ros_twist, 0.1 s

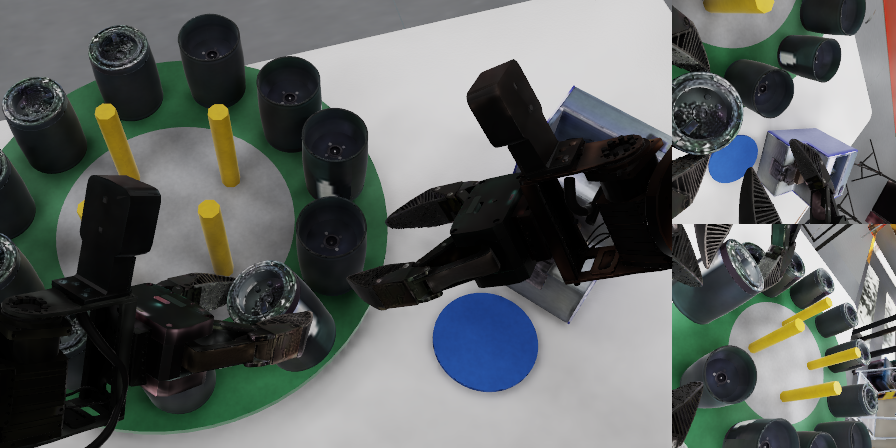R 470 -72 162, 29 73 -61, 76 -57 -32, 83. L 442 8 147, 37 -69 -62, -66 -66 34, 69. Camera 122 13 838, 49 -9 -87, -17 -98 0

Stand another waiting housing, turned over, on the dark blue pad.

right_twist: {linear: {x: -0.093, y: 0.003, z: 0.048}, angular: {x: 0.58, y: 0.34, z: -0.35}}
right_gripper: {position: 0.093}
left_twist: {linear: {x: -0.024, y: -0.013, z: 0.039}, angular: {x: -0.60, y: 0.29, z: 0.32}}
left_gripper: {position: 0.046}
